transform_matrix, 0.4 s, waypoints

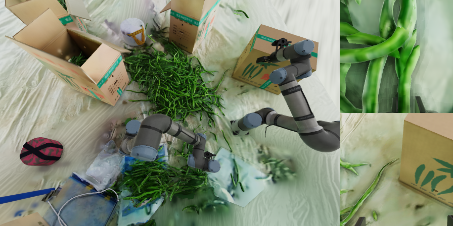R 382 -516 429, 49 -1 -87, -1 -100 1, 88. L -305 -60 22, 1 -1 -100, -14 -99 0, 22. Camera -295 231 1208, 37 -5 -93, -6 -100 3
right matrix: 0.873 -0.015 0.488 0.382 -0.010 -1.000 -0.012 -0.516 0.488 0.006 -0.873 0.429; gripper: 0.088
left matrix: 0.989 -0.144 0.006 -0.305 -0.144 -0.990 -0.005 -0.060 0.006 0.004 -1.000 0.022; gripper: 0.022

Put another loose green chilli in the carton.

left matrix: 0.990 -0.142 0.007 -0.304 -0.142 -0.990 -0.001 -0.059 0.007 0.000 -1.000 0.018; gripper: 0.016
